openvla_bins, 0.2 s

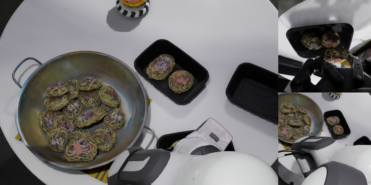R 108 147 1070, -1 8 100, -100 3 -1, 65. Camera 1105, 0 -47 -88

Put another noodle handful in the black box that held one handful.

129 131 135 127 128 128 69
